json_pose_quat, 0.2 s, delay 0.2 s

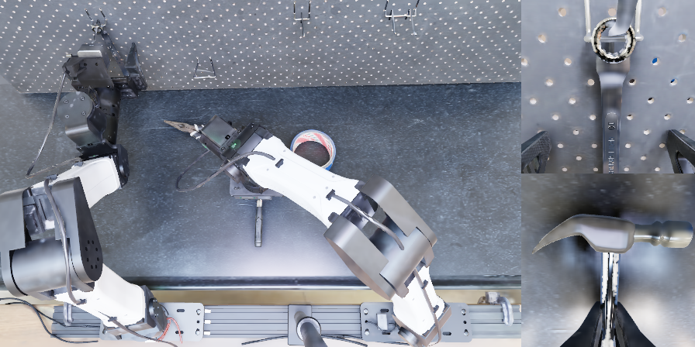R 255 40 16, -1 -1 -100, -3 -100 1, 9. L 496 313 163, 100 0 -6, 0 -100 1, 84. Camera 55 -9 872, 26 5 -96, 0 -100 -6
{"right": {"position": [0.255, 0.040, 0.016], "rotation": [0.007, 1.000, -0.015, -0.007], "gripper": 0.009}, "left": {"position": [0.496, 0.313, 0.163], "rotation": [0.002, 0.728, 0.003, 0.685], "gripper": 0.084}}

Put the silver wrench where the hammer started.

{"right": {"gripper": 0.042}, "left": {"gripper": 0.000}}
